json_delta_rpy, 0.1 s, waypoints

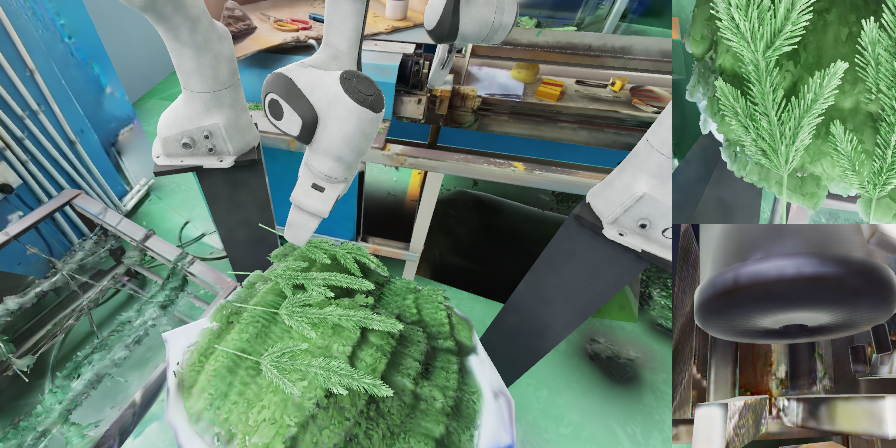R 382 -12 -50, 17 20 -96, 99 -4 16, 57. L -140 168 -112, -2 33 -95, -100 2 3, 36. Camera -565 -7 380, 64 18 -75, 27 -96 0

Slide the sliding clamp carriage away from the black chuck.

{"right": {"position": {"x": -0.7, "y": -0.2, "z": -0.1}, "rotation": {"roll": 0.0, "pitch": -0.2, "yaw": 0.2}, "grip": 0.65}, "left": {"position": {"x": -0.6, "y": 0.3, "z": -1.7}, "rotation": {"roll": -0.1, "pitch": 0.2, "yaw": -0.2}, "grip": 0.47}}
